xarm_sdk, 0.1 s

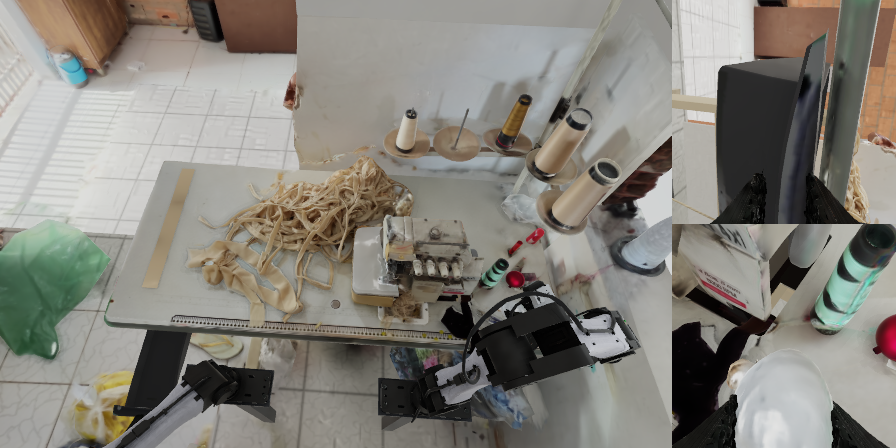R 192 -431 114, 63 37 -68, 51 -86 0, 37. L -85 436 -49, 96 18 -22, 22 5 98, 21. Camera -136 -28 1000, 52 3 -86, 7 -100 1
right.set_servo_cartesian([191.7, -431.4, 113.5, 179.9, -46.9, 30.8])
right.set_gripper_position(333)
left.set_servo_cartesian([-85.0, 435.9, -49.2, 102.8, 0.3, 100.9])
left.set_gripper_position(186)

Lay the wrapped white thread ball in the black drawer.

right.set_servo_cartesian([197.0, -410.5, 140.9, 178.8, -46.7, 32.5])
right.set_gripper_position(286)
left.set_servo_cartesian([-90.4, 435.5, -49.2, 103.9, 0.3, 102.2])
left.set_gripper_position(285)
